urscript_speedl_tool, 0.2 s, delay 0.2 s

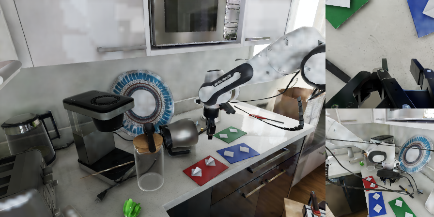R 232 507 839, 0 100 -1, -4 -1 -100, 40. Camera 576, -1 38 92, 100 3 0

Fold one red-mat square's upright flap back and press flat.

speedl(in_tool([0.027, 0.180, 0.004, 0.01, -0.01, 1.21]), a=5)
rq_move(139)
